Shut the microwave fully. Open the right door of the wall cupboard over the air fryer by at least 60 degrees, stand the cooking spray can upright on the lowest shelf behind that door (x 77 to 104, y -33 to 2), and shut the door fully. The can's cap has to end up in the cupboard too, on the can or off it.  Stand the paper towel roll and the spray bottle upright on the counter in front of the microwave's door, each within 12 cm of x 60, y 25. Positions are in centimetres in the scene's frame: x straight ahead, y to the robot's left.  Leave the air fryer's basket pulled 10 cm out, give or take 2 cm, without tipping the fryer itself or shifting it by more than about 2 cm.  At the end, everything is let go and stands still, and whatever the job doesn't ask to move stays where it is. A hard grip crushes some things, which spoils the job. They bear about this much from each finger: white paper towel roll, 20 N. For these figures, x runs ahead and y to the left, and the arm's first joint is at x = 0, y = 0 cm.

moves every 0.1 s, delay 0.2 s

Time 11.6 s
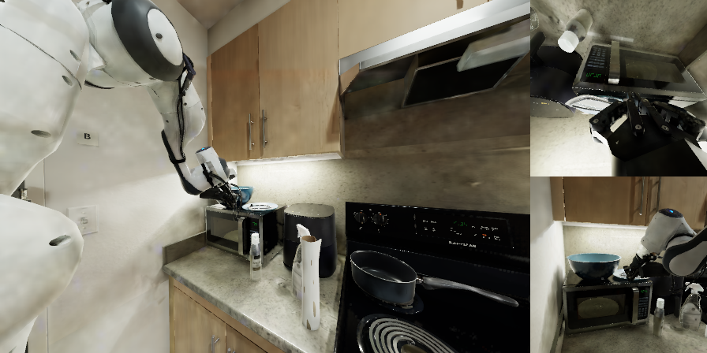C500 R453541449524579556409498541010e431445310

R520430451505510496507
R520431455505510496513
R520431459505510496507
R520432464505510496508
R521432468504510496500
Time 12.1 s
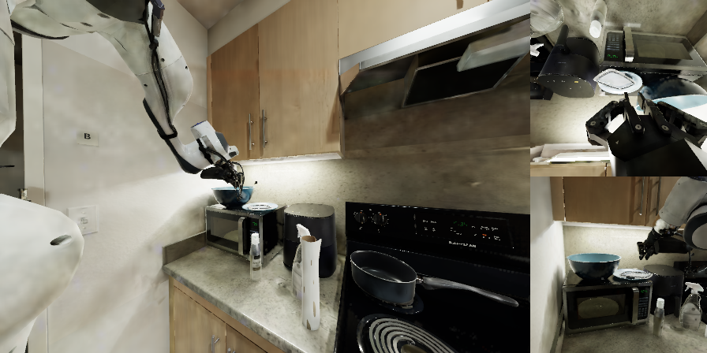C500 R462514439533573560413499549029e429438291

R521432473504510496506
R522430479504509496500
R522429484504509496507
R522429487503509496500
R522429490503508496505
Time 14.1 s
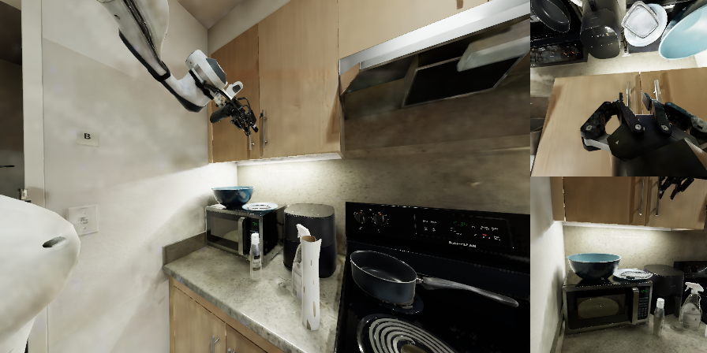C500 R482448430555558560426500568048e427435277

R508495511
R516490522
R520488526
R526488534
R530489539
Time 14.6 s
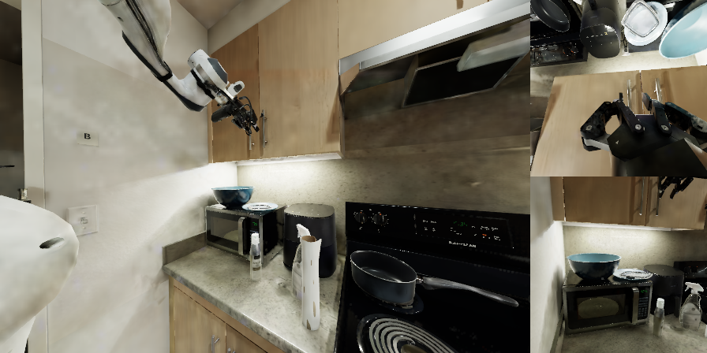C500 R484447432554558560426499567048e427436279

R530492538
R528494536
R521496528
R515496521
R509496513
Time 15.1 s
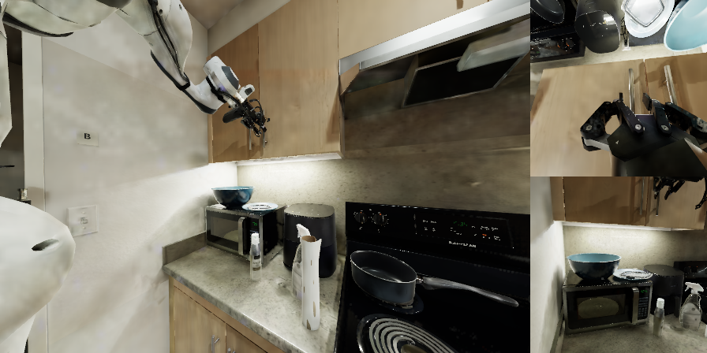C500 R493445443554559560426499567048e431438292

R505495507
R503496503501501499460
R503497501501501499460
R503498501500501499460
R503498501500501499464
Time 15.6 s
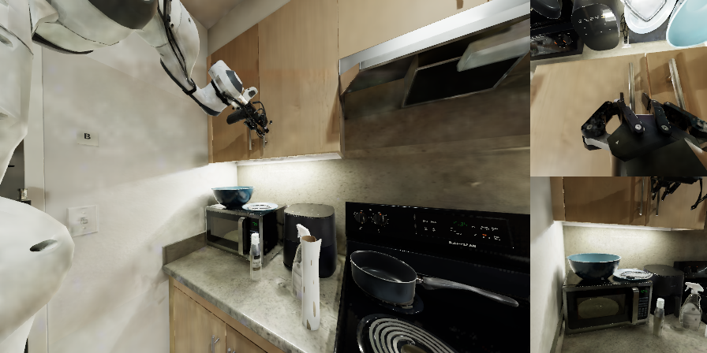C500 R496444447554559560426499567040e432439297

R502498501500500499473
R501499501500500499482
R500499501500500499487
R500499501500500499487
R500499501500500499487
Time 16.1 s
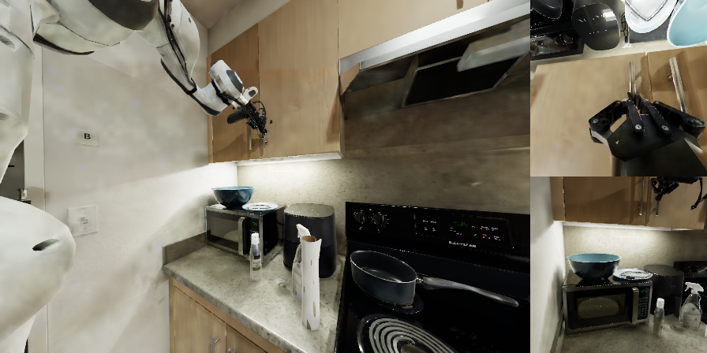C500 R496444446555558560426499568013e432439297

hold
hold
hold
hold
R496499492501498500490
R492499484501497500490
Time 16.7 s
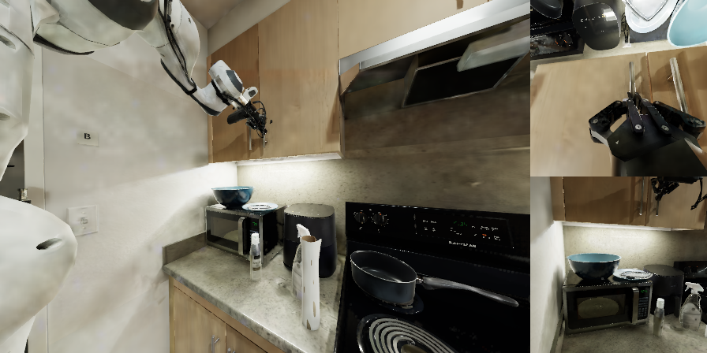C500 R496444446555558560426500568013e432439297

R487499470501494500490
R482499456501491500490
R477499445501490500490
R477499436501489501490
R477499431501489502490
R479499429502489502490
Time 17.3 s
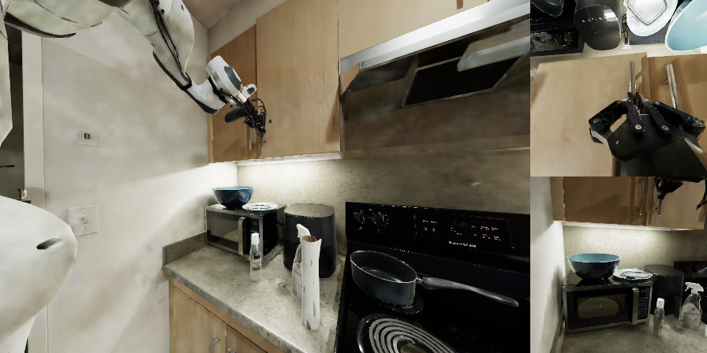C500 R493444441552558563423502563013e431437289

R483499428502489502490
R486499428503489502490
R489499429503489502490
R492499430503489502490
R496499430503490502490
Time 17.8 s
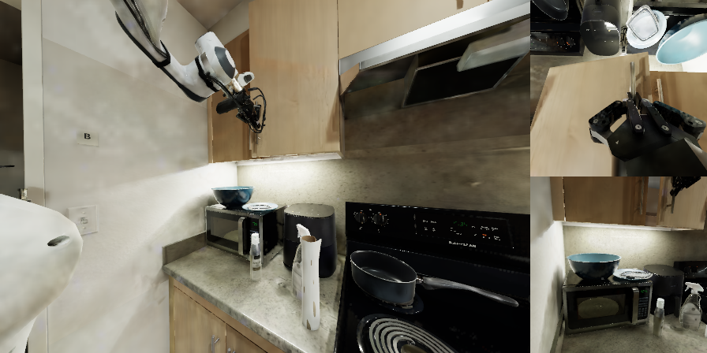C500 R488444422544559567415502553013e428436269

R498499431504490502490
R502499432504490502490
R505499432504490502490
R507498432503491502490
R511498433503491502490
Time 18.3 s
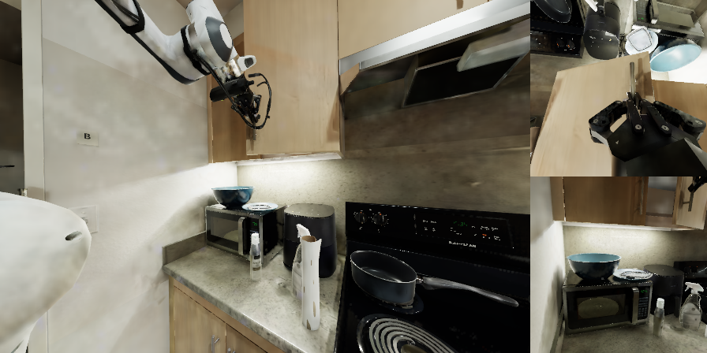C500 R486444403535560572409502542013e428439249

R514498434503491501490
R516498436504491501490
R519498438504491501490
R521498439504492501490
R523498441504492501490
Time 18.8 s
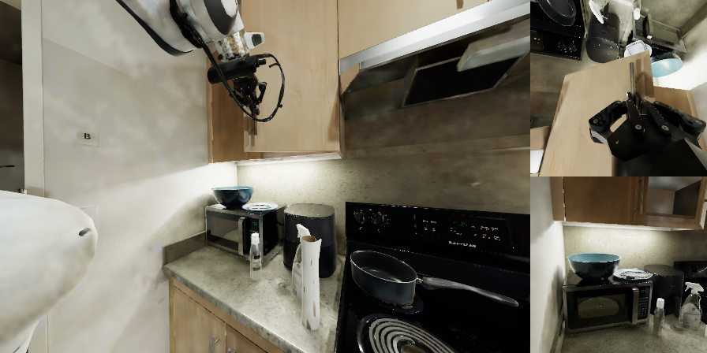C500 R488444384525560576405502530013e432448232

R526498444504492501490
R528498447504491501490
R528498451504491501490
R530498454504491501490
R532498457504492501490
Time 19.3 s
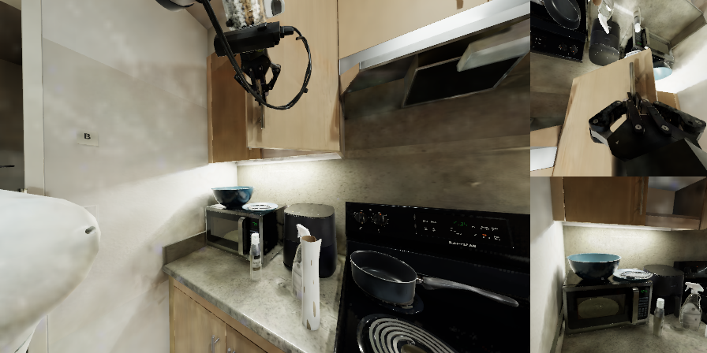C500 R496444364516560578402501519013e436458219

R530498461503492501490
R524498473503494501490
R520499479502495501490
R517499485502495501490
R515499488502496501490
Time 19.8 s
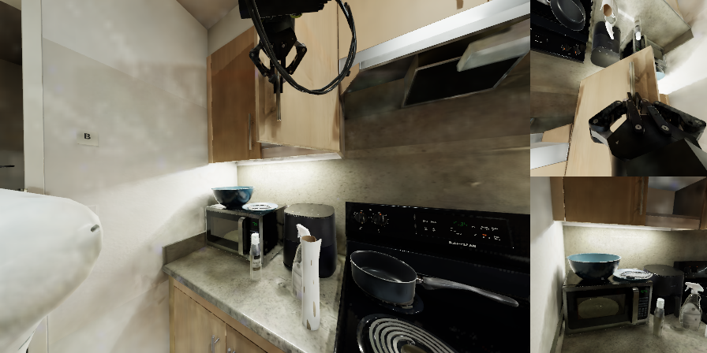C500 R506444349508559580400500509013e441466212

R514499490502496501490
R512499492502497501490
R510499493502497501490
R509499495503498501490
R508499496503498501490
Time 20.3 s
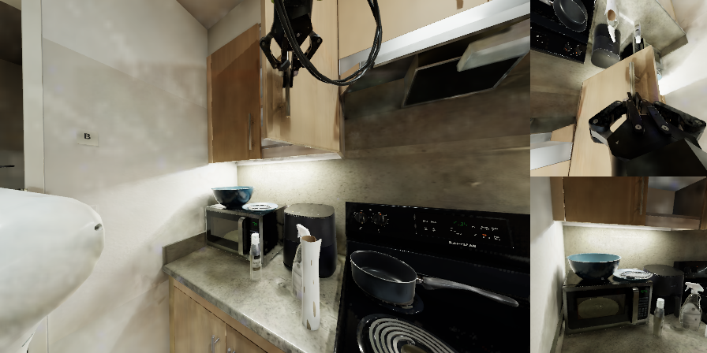C500 R511444343504560580400500504013e444468211

R508499496503498501490
R507499496503497501490
R505499499502498501490
R503499501502498501490
R500499503
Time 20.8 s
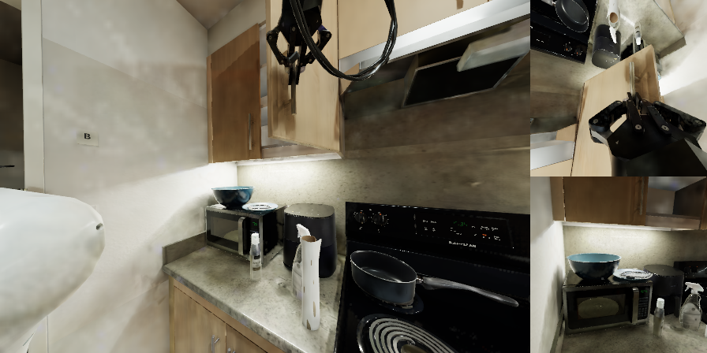C500 R514444340502559580400500502013e445469211

R499499504
R499499504
R499499504
R499499504
R499499504
R499499504
R499499504
R499499504
R499499504
R499499504
R499498504503499501535
R499498504503499501535
R499498504503499501534
